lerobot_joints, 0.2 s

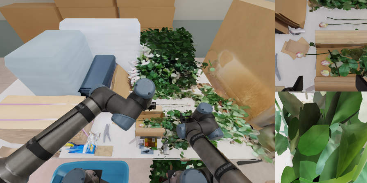R joints -84 -72 -139 -58 90 -84, 317 -403 105, 1 0 -100, 100 0 1, 5. L joints -127 -79 -100 -76 102 -37, 332 -45 374, 34 1 -94, 1 -100 0, 87. Camera -54 -23 947, 68 1 -73, 1 -100 0
{"right_j1.pos": -83.5, "right_j2.pos": -72.1, "right_j3.pos": -139.3, "right_j4.pos": -58.4, "right_j5.pos": 89.8, "right_j6.pos": -83.7, "right_grip.pos": 6, "left_j1.pos": -127.3, "left_j2.pos": -78.5, "left_j3.pos": -99.7, "left_j4.pos": -76.0, "left_j5.pos": 102.2, "left_j6.pos": -36.8, "left_grip.pos": 99}

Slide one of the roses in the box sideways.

{"right_j1.pos": -83.7, "right_j2.pos": -71.9, "right_j3.pos": -139.6, "right_j4.pos": -58.6, "right_j5.pos": 89.8, "right_j6.pos": -83.8, "right_grip.pos": 5, "left_j1.pos": -127.3, "left_j2.pos": -78.5, "left_j3.pos": -99.7, "left_j4.pos": -76.0, "left_j5.pos": 102.2, "left_j6.pos": -36.8, "left_grip.pos": 100}
